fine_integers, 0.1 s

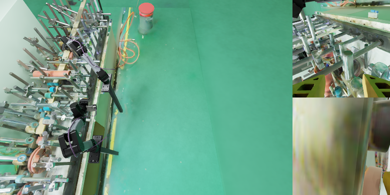R 477 -733 879, 49 -44 -76, -87 -13 -48, 93. L 109 -52 986, 10 -85 -51, 12 52 -84, 39. Camera -406 389 2034, 1 -42 -91, -100 -2 0
47655,-73262,87871,-20742,20469,-10813,9300,10883,-5209,98610,862,26080,-14631,3935

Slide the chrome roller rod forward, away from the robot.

47855,-73439,87992,-20740,20470,-10816,9300,10298,-3475,97373,284,27316,-11672,4010
